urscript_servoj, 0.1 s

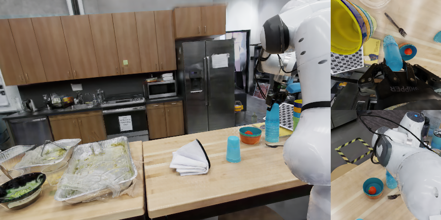R joints -9 22 -33 -102 30 128 -63, 561 -391 195, 26 4 -96, -12 99 0, 54. Camera -206 426 506, 94 -23 -26, -26 -96 -10
servoj([-0.1548, 0.3790, -0.5701, -1.7829, 0.5193, 2.2283, -1.1000])
rq_move(96)

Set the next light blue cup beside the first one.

servoj([-0.1552, 0.3761, -0.5729, -1.7713, 0.5132, 2.2144, -1.0940])
rq_move(212)
